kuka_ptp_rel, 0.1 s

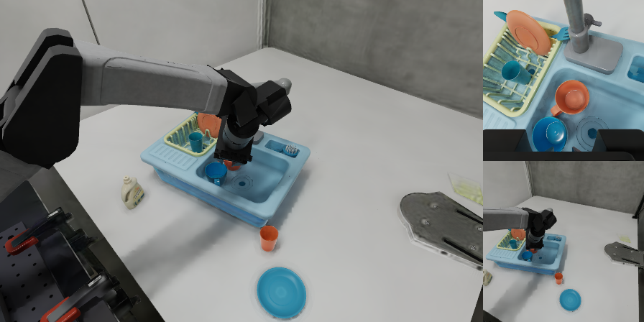R joints -13 148 125 -51 -37 -44, 527 -44 129, 35 53 -77, 63 -74 -23, 22. Camera 214 -394 568, 53 51 -68, 70 -72 0

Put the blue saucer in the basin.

PTP_REL {A1 -2.22, A2 -0.41, A3 -1.53, A4 0.48, A5 -1.67, A6 1.95}
GRIP(21.5)
